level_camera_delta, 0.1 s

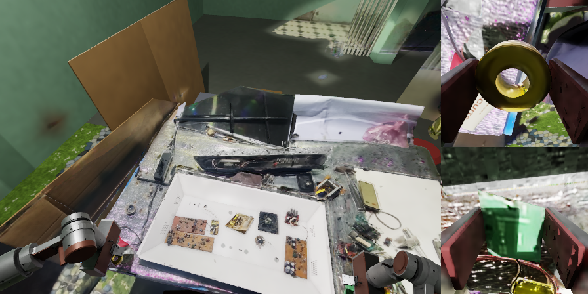R 451 863 150, 0 100 0, 33 0 94, 40. L -383 837 243, -1 100 0, -3 0 -100, 46. Base. Camera 922, 0 72 70, 100 0 0

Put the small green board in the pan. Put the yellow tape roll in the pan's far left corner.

R502490500500501500460 L500488500500500500455 B500500500
